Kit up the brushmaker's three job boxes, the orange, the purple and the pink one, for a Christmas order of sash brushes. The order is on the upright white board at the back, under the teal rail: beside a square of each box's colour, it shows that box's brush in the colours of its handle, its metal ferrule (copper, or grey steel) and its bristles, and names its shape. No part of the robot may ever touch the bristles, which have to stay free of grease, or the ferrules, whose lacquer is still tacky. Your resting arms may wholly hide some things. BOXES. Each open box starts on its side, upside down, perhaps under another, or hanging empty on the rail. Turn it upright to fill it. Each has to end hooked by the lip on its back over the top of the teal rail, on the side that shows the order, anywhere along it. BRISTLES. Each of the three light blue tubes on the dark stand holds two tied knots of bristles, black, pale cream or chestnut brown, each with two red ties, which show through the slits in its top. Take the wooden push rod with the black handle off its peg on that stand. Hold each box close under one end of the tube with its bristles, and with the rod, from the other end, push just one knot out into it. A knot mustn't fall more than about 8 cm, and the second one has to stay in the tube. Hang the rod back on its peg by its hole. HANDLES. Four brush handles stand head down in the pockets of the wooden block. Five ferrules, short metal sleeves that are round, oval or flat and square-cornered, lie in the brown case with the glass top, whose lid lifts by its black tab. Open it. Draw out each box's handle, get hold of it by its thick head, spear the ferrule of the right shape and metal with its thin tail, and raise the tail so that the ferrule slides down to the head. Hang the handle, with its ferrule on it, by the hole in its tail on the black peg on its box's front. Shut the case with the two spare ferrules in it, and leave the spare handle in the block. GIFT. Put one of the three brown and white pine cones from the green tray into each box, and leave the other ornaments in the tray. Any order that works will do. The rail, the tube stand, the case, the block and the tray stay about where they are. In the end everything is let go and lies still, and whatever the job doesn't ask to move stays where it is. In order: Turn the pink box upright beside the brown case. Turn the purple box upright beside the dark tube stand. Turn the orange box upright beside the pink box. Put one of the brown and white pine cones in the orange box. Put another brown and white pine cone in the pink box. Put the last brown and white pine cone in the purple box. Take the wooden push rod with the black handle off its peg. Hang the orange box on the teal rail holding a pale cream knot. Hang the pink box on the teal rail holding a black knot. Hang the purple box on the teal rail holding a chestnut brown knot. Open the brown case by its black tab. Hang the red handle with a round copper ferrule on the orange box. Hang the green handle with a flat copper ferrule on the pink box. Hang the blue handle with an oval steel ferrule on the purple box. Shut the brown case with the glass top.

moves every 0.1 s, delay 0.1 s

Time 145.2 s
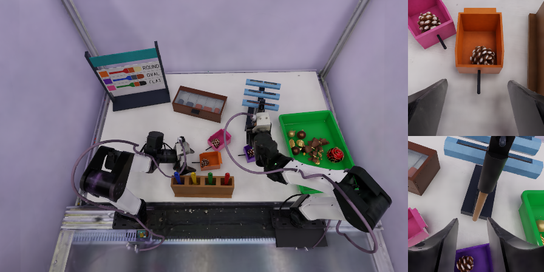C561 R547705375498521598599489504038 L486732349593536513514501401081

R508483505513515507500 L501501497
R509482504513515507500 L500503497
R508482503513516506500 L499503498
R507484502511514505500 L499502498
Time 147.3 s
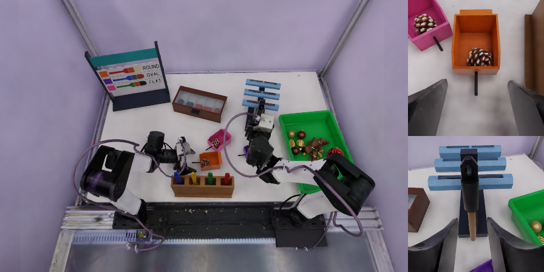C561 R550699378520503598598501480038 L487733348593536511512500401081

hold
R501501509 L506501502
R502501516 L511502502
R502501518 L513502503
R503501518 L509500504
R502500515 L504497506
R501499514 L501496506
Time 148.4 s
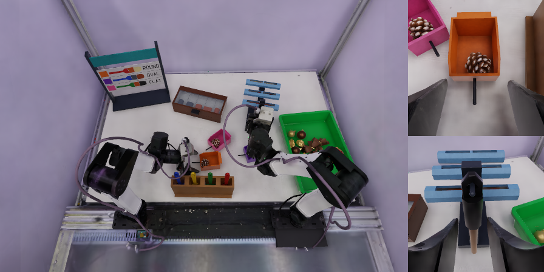C561 R551699386520503598598500480038 L490734348593536511511500401081

R501500510 L501498502
R501500507
R500499504
R500499503
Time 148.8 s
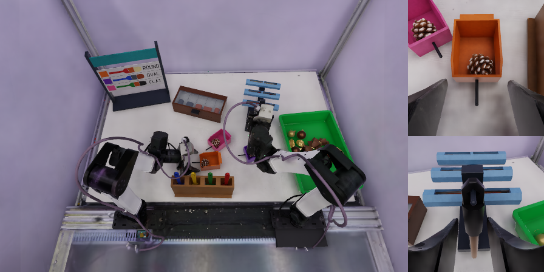C561 R551700388520504598598500480038 L490733349593536512512500401081

R501498502
R501498502
R501499502
R501499502
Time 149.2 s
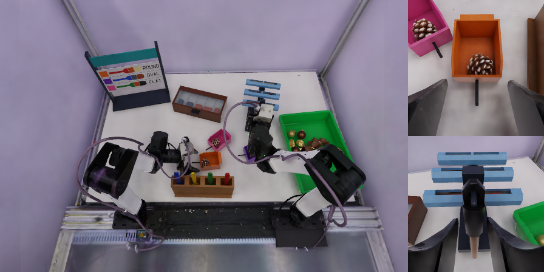C561 R551699388520503598598500480038 L490733349593536512513500401081

R500499501
hold
hold
hold
R500500500500499499462 L506503501
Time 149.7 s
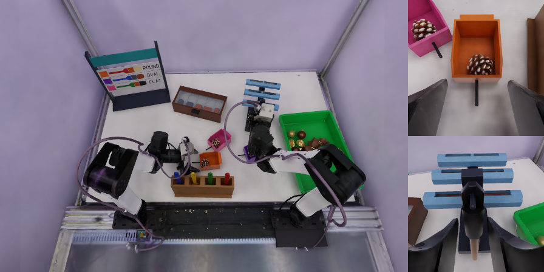C561 R552699388519503598598500481038 L490733349593536512512500401081

R500500500500499499462 L513505501
R500500500500499499474 L512505502
R499501499499500499479 L513504503
R500501499499500500479 L511502506
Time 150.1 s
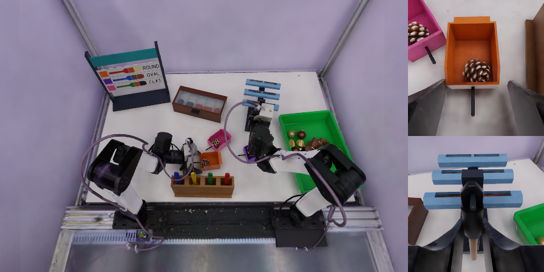C561 R552699389519503598598500481022 L493735348593536510511499401081

R500501499499500500479 L513501506
L509501505
L507501505
L507501505
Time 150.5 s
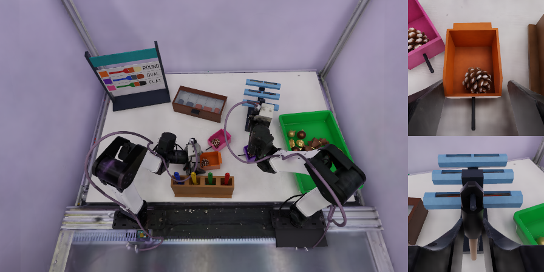C561 R552699389519503598598500481022 L496736349593536510511499401081

L508502504
L509502504501499499500
L508501504
L506500504
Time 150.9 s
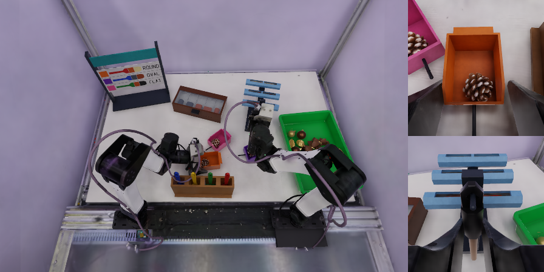C561 R552699389519503598598500481022 L499737349593536510511500401081

L503499504
L501499503
L500499503
L500500502
